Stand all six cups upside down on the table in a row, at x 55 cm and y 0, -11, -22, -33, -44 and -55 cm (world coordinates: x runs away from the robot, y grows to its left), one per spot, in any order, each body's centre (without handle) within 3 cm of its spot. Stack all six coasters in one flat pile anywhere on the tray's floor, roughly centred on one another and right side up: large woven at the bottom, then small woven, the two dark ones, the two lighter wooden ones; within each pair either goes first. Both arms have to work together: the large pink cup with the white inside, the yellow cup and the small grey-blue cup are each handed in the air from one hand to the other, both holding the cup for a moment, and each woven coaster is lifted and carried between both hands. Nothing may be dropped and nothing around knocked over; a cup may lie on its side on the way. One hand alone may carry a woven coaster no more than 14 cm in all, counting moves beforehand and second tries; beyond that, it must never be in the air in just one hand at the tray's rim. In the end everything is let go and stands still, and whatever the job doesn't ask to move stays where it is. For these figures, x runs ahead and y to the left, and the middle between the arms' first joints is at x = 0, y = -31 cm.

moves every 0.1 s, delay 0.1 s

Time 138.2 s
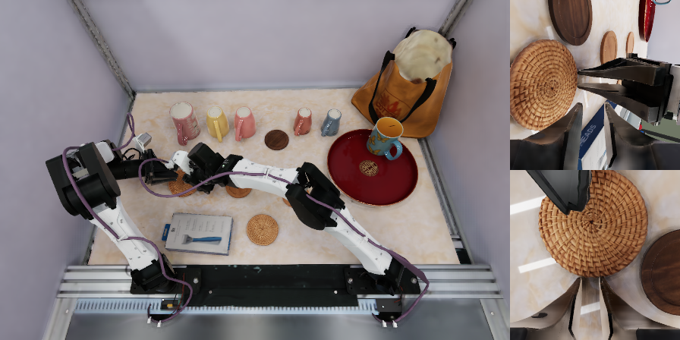C561 R443711351433571520528499596019 L429697355586539533544411490023

R506501500 L502490505502498494500
R506501499 L500493506503498498500
R505501498 L498495506504498501500
R505501498 L497498506504498504500
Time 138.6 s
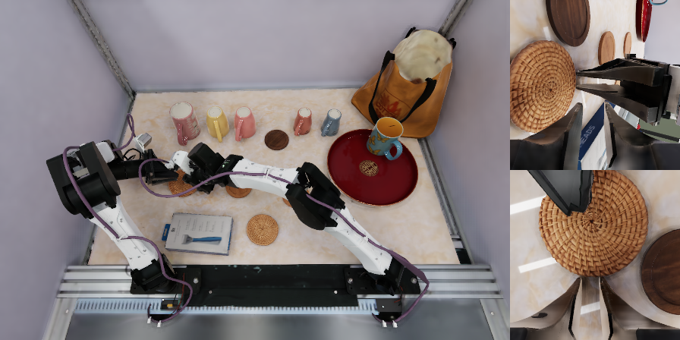C561 R443711350433571520528499596019 L430697356587537533543410490023

R504501498 L496500505504498506500
R502501499 L495500505505498509500
L494499505506499510500
L494495505506499509500
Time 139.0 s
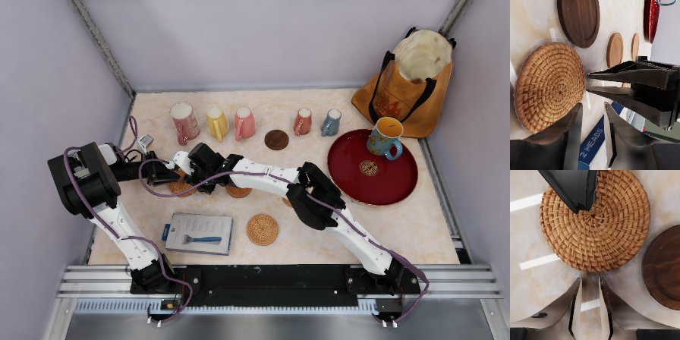C561 R444711350434572519528500596019 L430700356585539534545411489023

L492495506504499506484
L492497505503499504484
L492497505502499502489
L493496504502499502493
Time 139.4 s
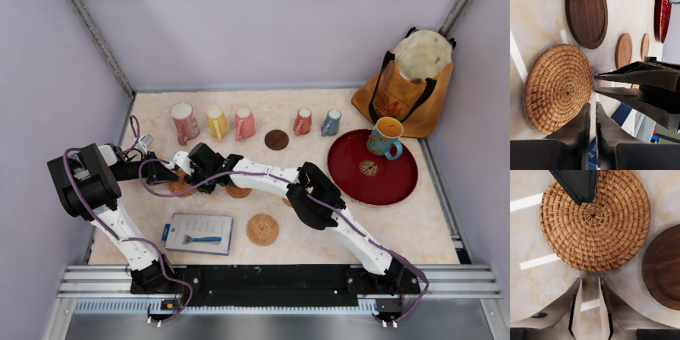C561 R444711350434572519528500596019 L429701356583544535551415486006

L494495504502499501494
L495495504
L495495504
L495495504
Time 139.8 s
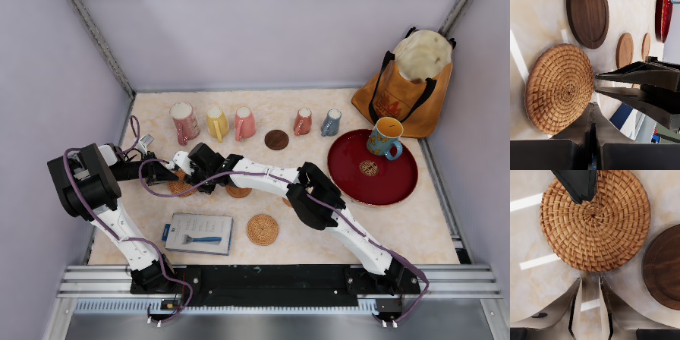C561 R444711350434572519528500596019 L429702356583544535551415486000

L495495504
L495495504
L496495504
L497496502
L499497501
L500498500
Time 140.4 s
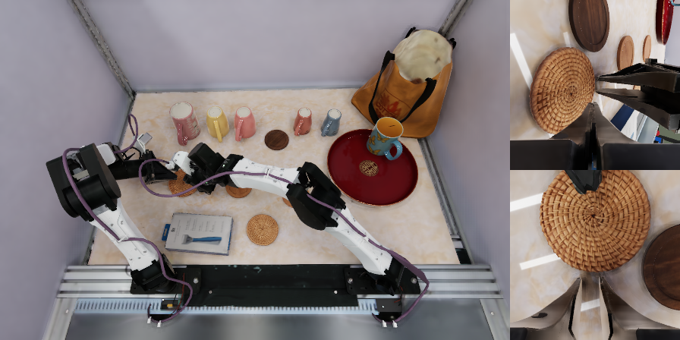C561 R444711350434572519528500596019 L427701357582544536552416485000

L500498500
hold
hold
L500499500501500502536
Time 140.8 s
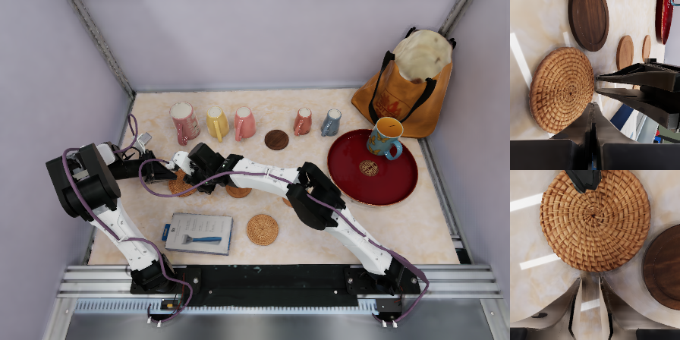C561 R444711350434572519528500596019 L427701357582544536552416485000

L499500500501500504536
L498500501503500508529
L497501501504500512500
L496502501505499517500
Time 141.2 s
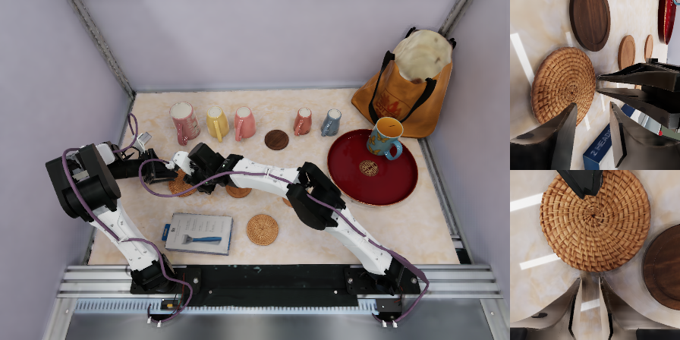C561 R444711350434572519528500596019 L427701357581545536553417485035

L497505499505499521500
L496509500505499524500
L496511502505499526500
L493512503505498527500
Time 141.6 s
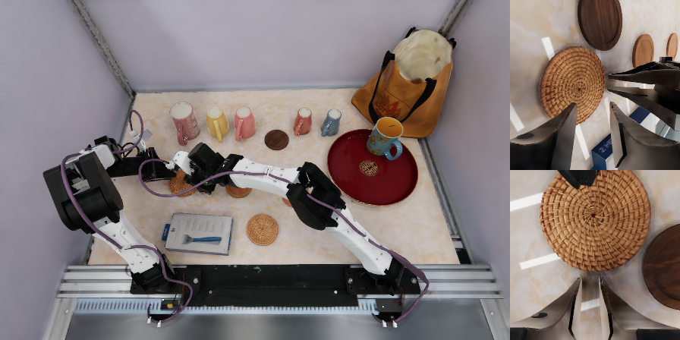C561 R444711350434573519528500596019 L425699357571558540569431478035

L492513503505497527500
L491512503505497525500
L490511504505497524500
L490510505505497521500
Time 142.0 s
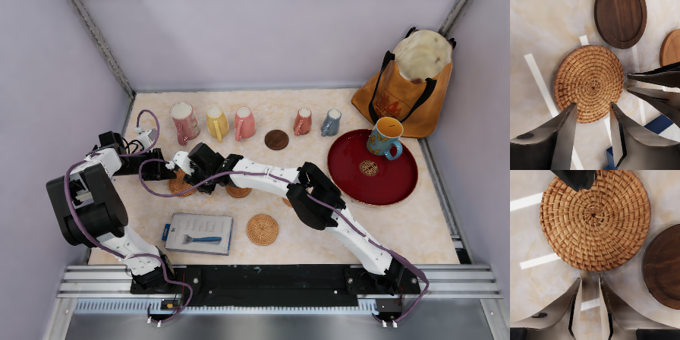C561 R444711350434573519528500596019 L424700358556571544583451473035

L491510504505497519500
L493510504504497515500
L494509503503497513500
L495514504502497509500
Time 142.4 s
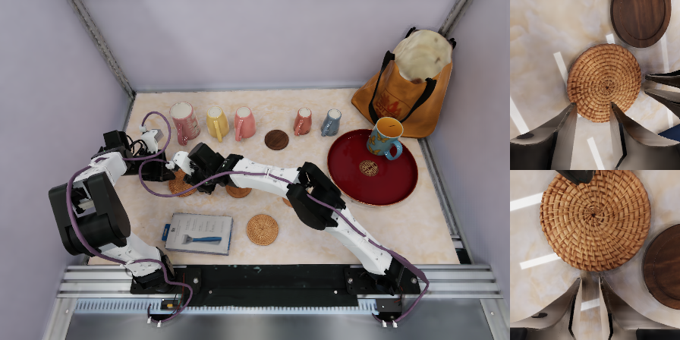C561 R444711350434573519528500596019 L422702358543577547590467472035

L497518503502497506500
L498517502502497504500
L499517502501497503500
L500516503501498502500
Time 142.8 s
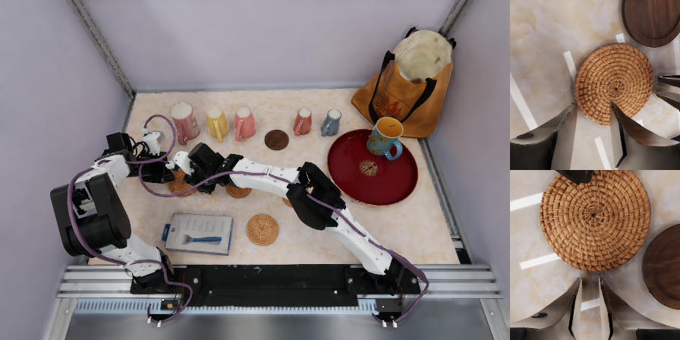C561 R444711350434573519528500596019 L421704358539578548592472472035

L501515503
L502517501
L502518500
L503520500
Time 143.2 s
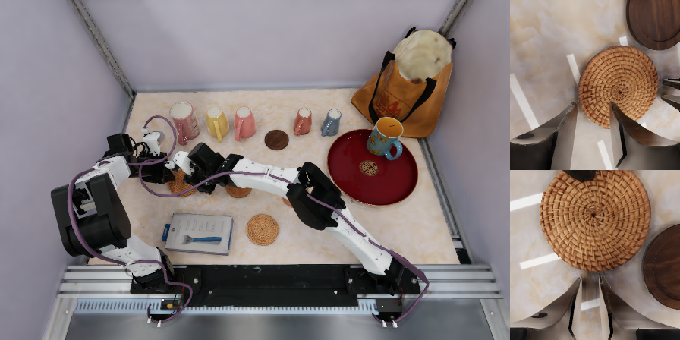C561 R444711350434573519528500596019 L421705359538578550592474471035

L503520500
L503520499
L502519499
L502517499
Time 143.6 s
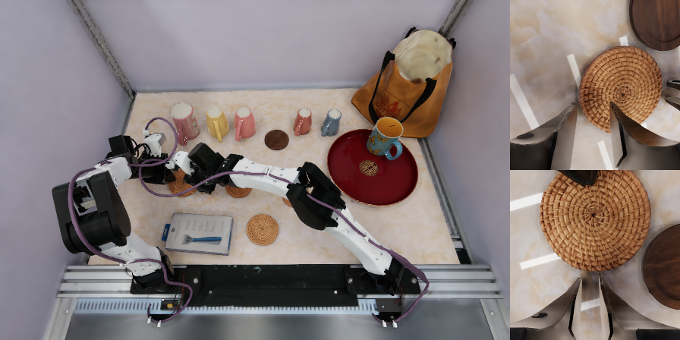C561 R444711350434573519528500596019 L421707359538578550592474471035

L502515499
L502514499
L502513498498498500500
L502512498498498500500
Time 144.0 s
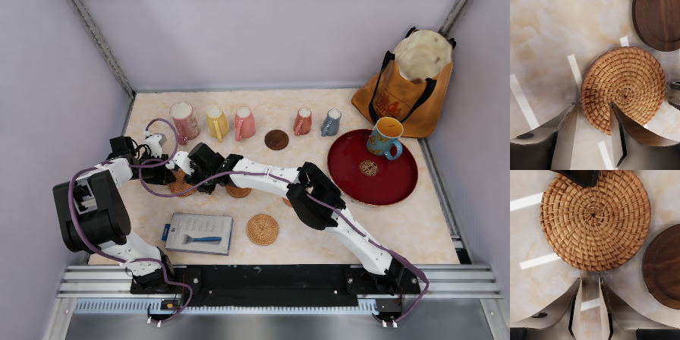C561 R444711350434573519528500596019 L421709359538578550592474472035

L501507500
L501505500
L502505498
L502505496
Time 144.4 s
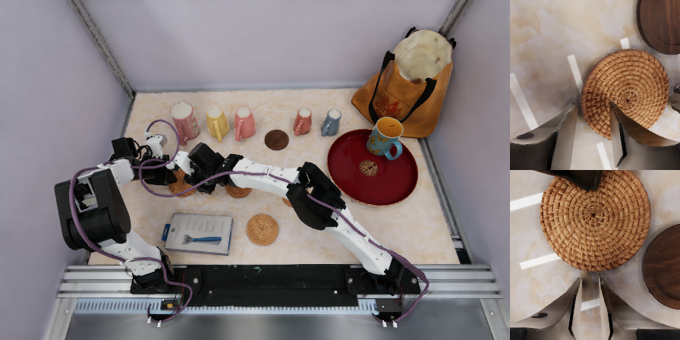C561 R444711350434573519528500596019 L421710360536578551593474473035

L502505495
L502505495
L502505495
R499498503 L502505497498501501500
R499496505 L502505498498501502500
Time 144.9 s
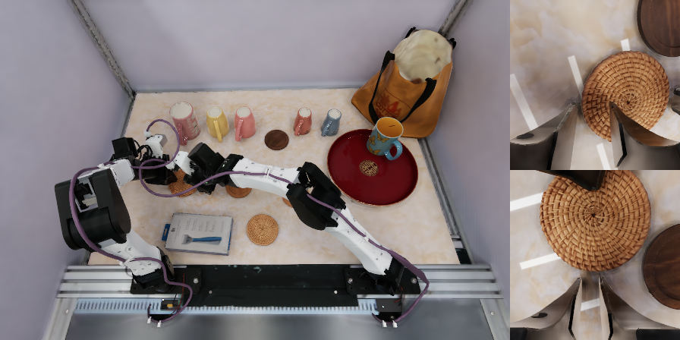C561 R444711350434573519528500596019 L421710360536578552593474473035

R496496505 L502505498498501504500
R493496506 L502506497498500505500
R491496506 L501505496498500504500
R489496507 L501505495
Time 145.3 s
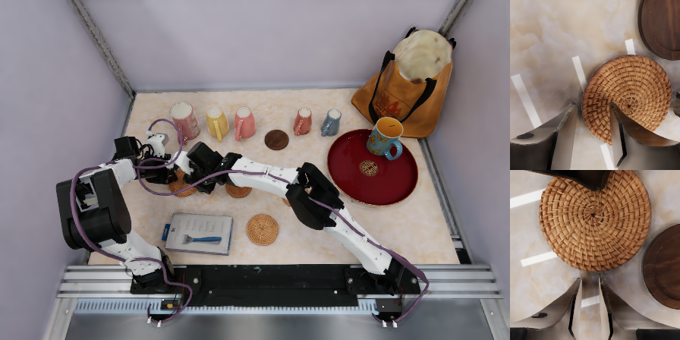C561 R444711350436574519528500596019 L421710361534578552594478473035

R488496506 L500505493
R488496506501500503500 L500505493
R489496504 L500505493
R490496504 L500505493
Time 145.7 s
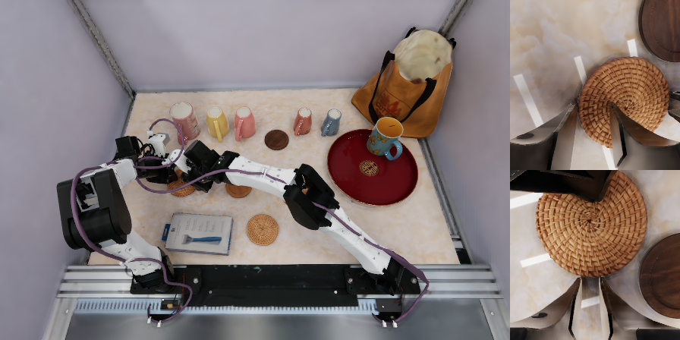C561 R442711351436574519528500596019 L421710362533578553594479473035

R491496503 L500504493495500493500
R490495504502500503500 L500502493493501485500
R490495505502500503500 L500501493491501477500
R489495505502500504500 L502500492489502472500
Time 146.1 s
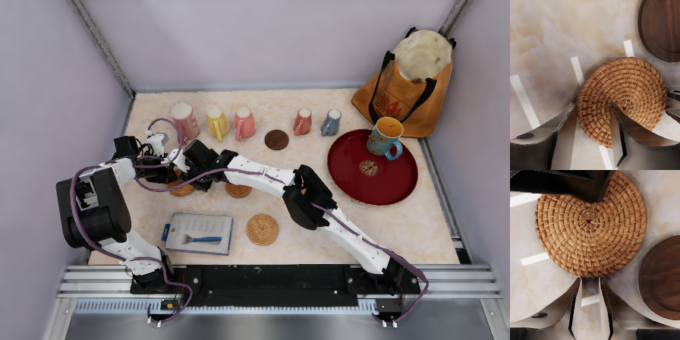C561 R442711352436575518528500596019 L421710362537577552593473474035

R490495505502500504500 L504499491489503472500
R491495504502500504500 L505499489489503473500
R491494504502500504500 L506499489490504474500
R491494504502500504500 L505499489490504475500
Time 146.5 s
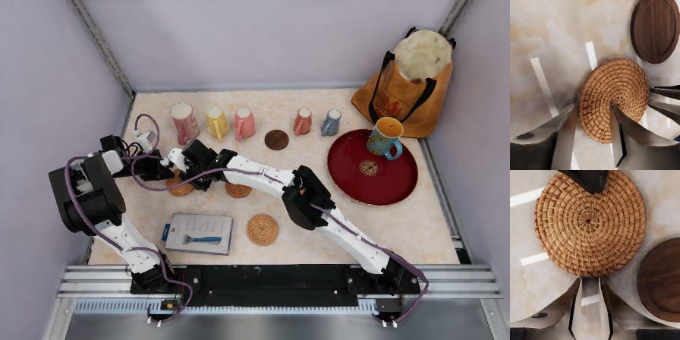C561 R441711352437575519528500596019 L420709363554570548584451478035

R491494504502500504500 L505499489491504477500
R491494504502500504500 L505499489491505479500
R491494503502500504500 L506499489492505481500
R492494503502500504500 L506498489493504481500
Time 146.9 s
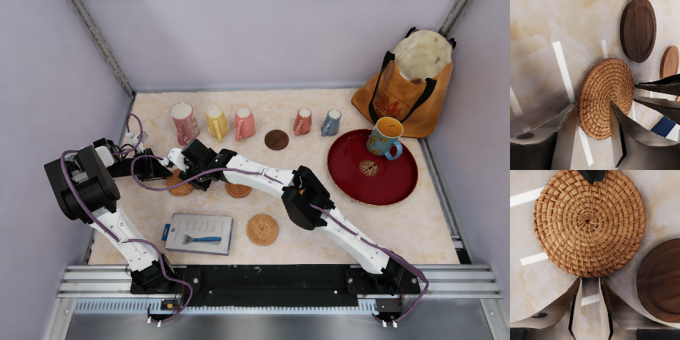C561 R441711352437575519528500596019 L418708363569557544569430482035

R494495502502500504500 L509496488493504482500
R496496502502500504500 L511493488494504483500
R498497501502500504500 L515490487493504484500
R500498500502500504500 L518487486493503483500
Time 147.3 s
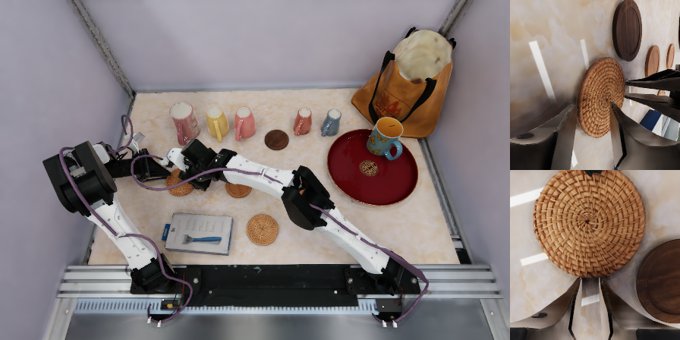C561 R441711353437575519528500596019 L418708363577549541559421483035

R500498500501500504500 L520481486492503483500
R500498500501500503500 L522475485491502481500
L525470484490502480500
R501498500 L528464483489501478500
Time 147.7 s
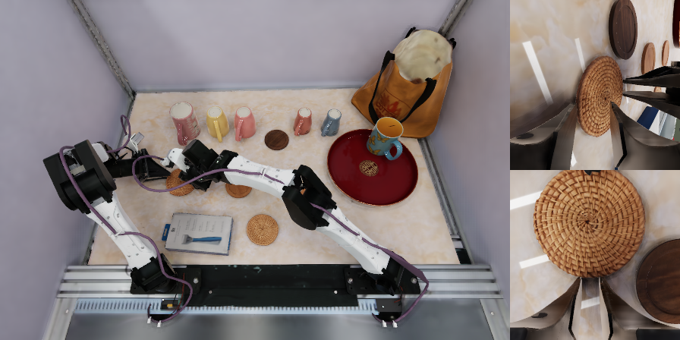C561 R441711353435574520529500596019 L418708363579546540556420481035

L532459483488500476500
L535454482487499474500
L537452483486499472500
R500499500 L538450482486499471500
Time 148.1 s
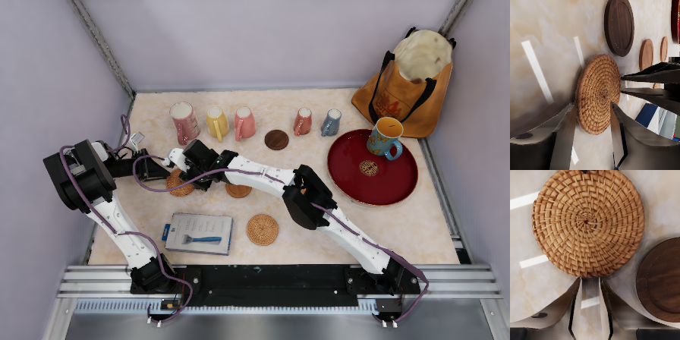C561 R441711353436574519529500596019 L418707362581545538555419479036

L540448482485498469500
L542448481484498468500
R498499500 L538455483485498475495
R497500500501500503500 L534462484485497481495
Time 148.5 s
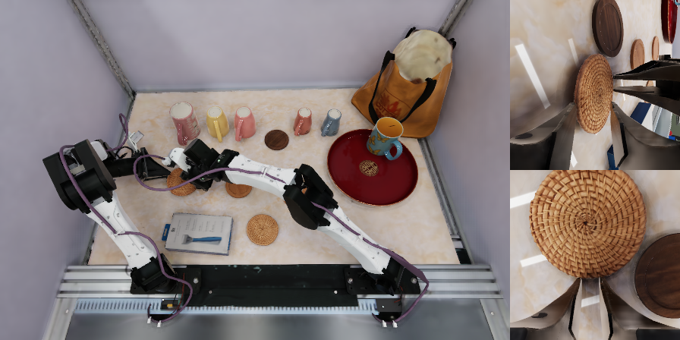C561 R442711353436575519529500596019 L419704362583541538551417477036

R496500499501499503500 L529469485487498487490
R497500499501499503500 L527473485488498491493
R496500499502499503500 L527475485488499491495
R496501499502499503500 L525481485489500494494
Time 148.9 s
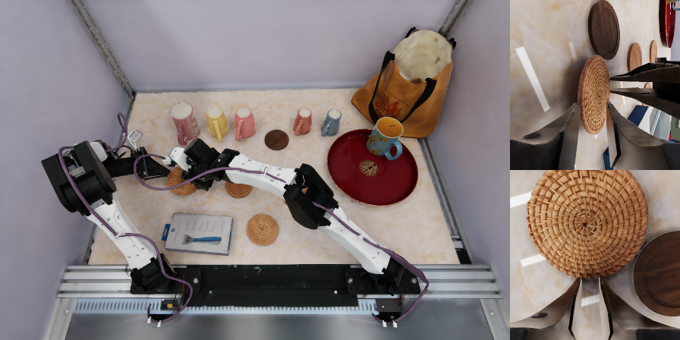C561 R443711353437575519529500596019 L420702362582541541552418478028

R496501499502499503500 L523485486490500496494
R496500499502499503500 L521487486491501497495
R496501499501499503500 L522486486491501496500
R497501499501499503500 L520488486490502494484
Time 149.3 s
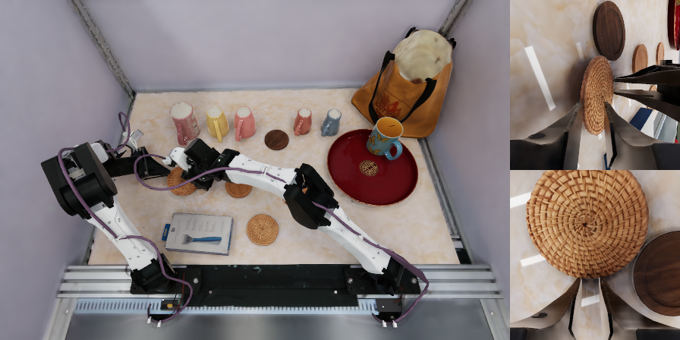C561 R443711353436575519529500596019 L420703362578546542558421479023

R497501499501499503500 L519490486491502492485
R497501498501499503500 L519490486491502490489
R497501498501499503500 L521487485490501489492
R497501498501499503500 L521487485490501488492
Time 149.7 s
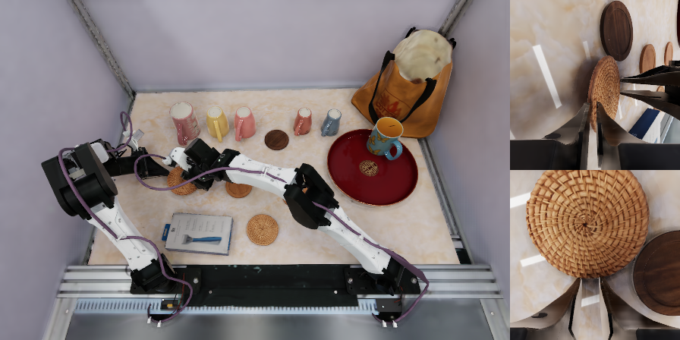C561 R443711353436575519529500596019 L419704363576549542561424479005

R497501498501499503500 L522486484490501488500
R499501497 L518486488492501489500
R502500495 L509485493496499491500
R504500494 L506485496498499492500
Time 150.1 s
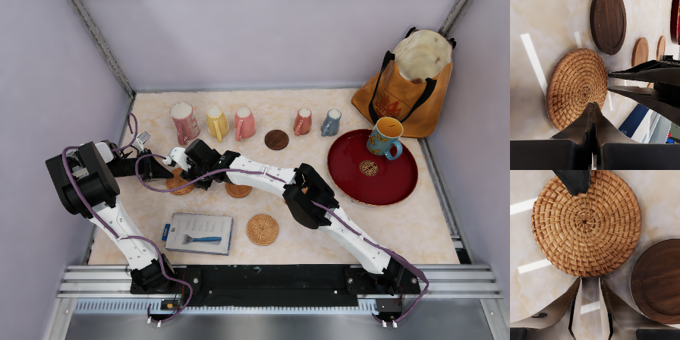C561 R441711354433571521529499596019 L424704360579549536557419484000

R505500494 L504487498499499494500
R506500494498499497500 L502490500500499496500
R506500494498499497500 L499493501
R506500494498499497500 L497495502
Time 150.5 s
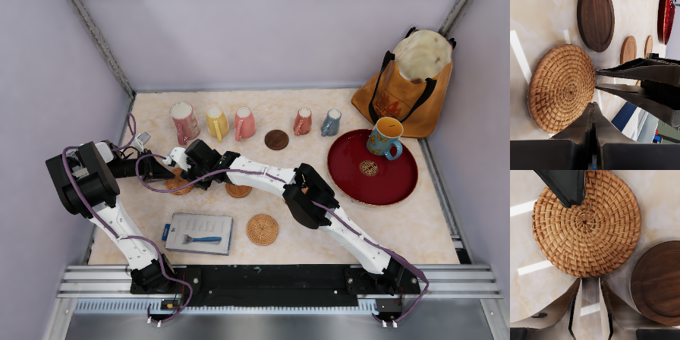C561 R441711354433571521529499596019 L425702358582545535552416487000

R505500494498499497500 L496496503
R505500495498500498500 L497497503503500502500
R504500495 L497498504503501502500
R503500497 L498498503503501502500
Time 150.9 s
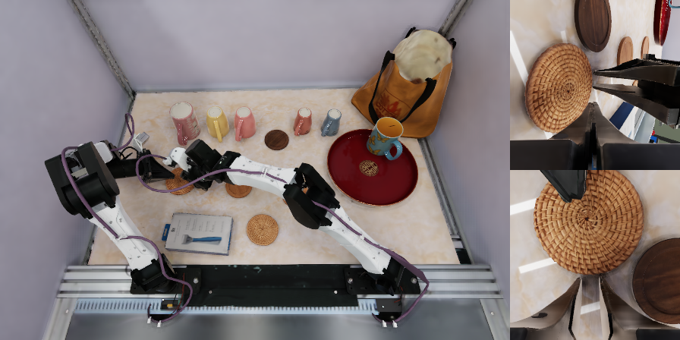C561 R441711353433572520529499596019 L425701358582544536551415488000

R501500498 L498499503503501502500
hold
hold
hold
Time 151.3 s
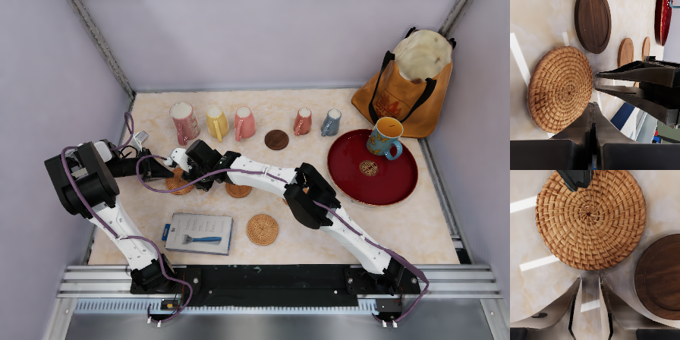C561 R442711353434572520529500596019 L425700359582544536551415486000

R500500500 L499500500501500503536
R501500500 L499501500501500505536
L498501501503500509529
L497502500503500513500
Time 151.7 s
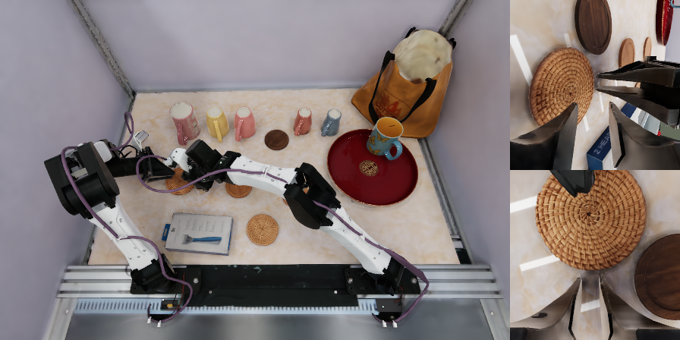C561 R442711353434572520529500596019 L424700360582544537553417484034

L496505498503499519500
L495508497502499523500
L494511498503498526500
L492513500503498528500
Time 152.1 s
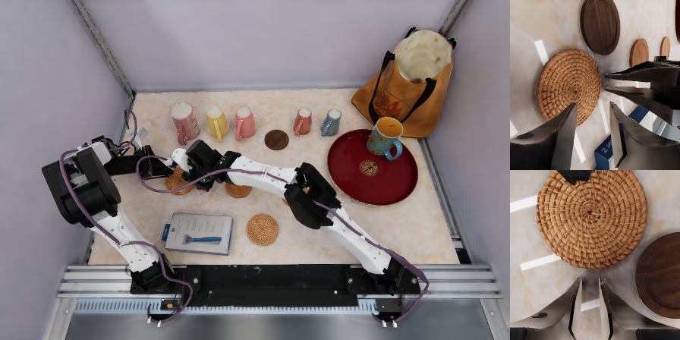C561 R442711352434573520529500596019 L423699360574554541565427478035

L489514501504497529500
L487515502504497529500
L487514502504496528500
L487513503503496526500
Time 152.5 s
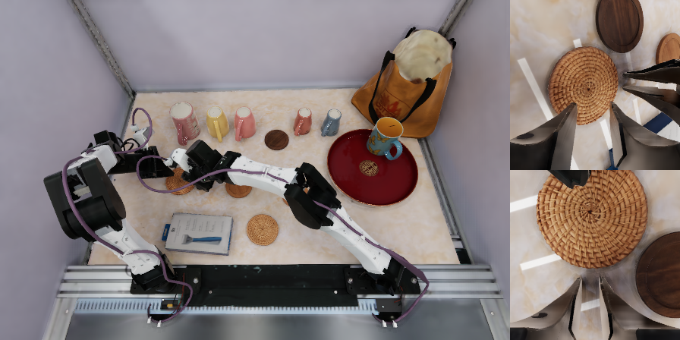C561 R443711352434573520529500596019 L422700359559567544580447472035

L488512502503495523500
L488511503502495520500
L488513501502495516500
L489513502501495514500
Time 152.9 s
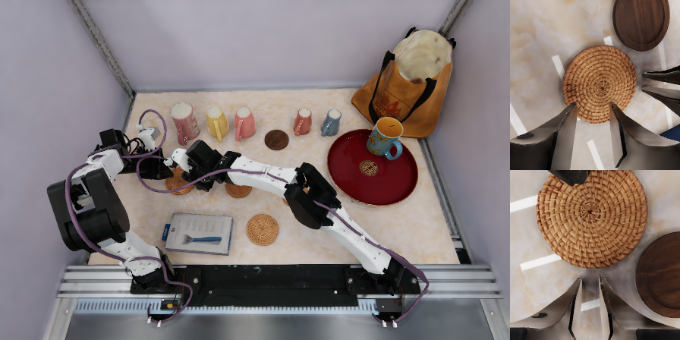C561 R443711352434573520529500596019 L421701360545575548589465470035

L491518501501495510500
L494521501500496507500
L495521501500496505500
L496520502500496504500
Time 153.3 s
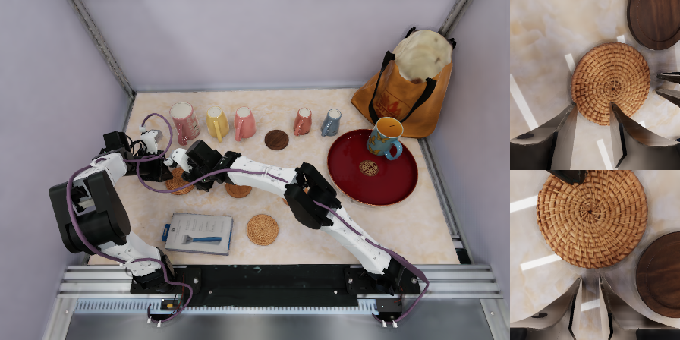C561 R443711352434573520529500596019 L419704360539577549591472470035

L496519502499496503500
L497520501498497503500
L500518501497497502500
L503518500496497502500
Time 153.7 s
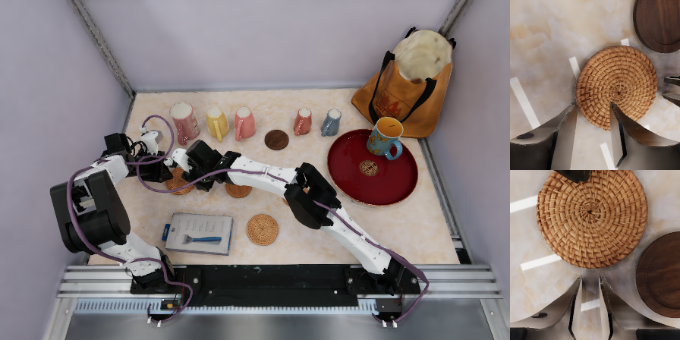C561 R443711352434573520529500596019 L419706361538577552592475470035

L505517498496497502500
L506516496496496501500
L505516495496496501500
L504514495496496501500
